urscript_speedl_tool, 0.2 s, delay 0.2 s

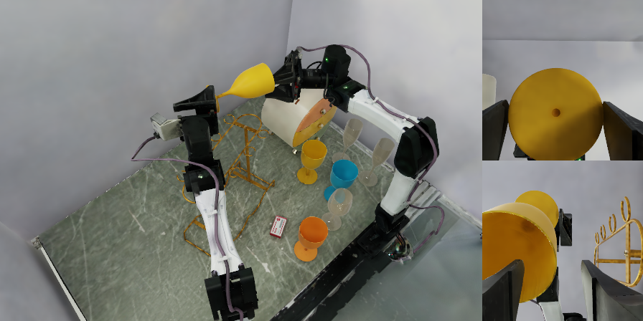R 78 732 755, -100 -2 0, -2 100 -2, 45. L -86 694 663, -14 2 99, -1 -100 2, 75. Camera 1153, 0 82 57, 100 0 0

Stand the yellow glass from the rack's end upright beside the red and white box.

speedl(in_tool([-0.007, 0.000, 0.028, 0.00, 0.00, 0.00]), a=5) # right
rq_move(121) # right
speedl(in_tool([0.000, 0.000, 0.000, 0.00, 0.00, 0.00]), a=5) # left
rq_move(80) # left
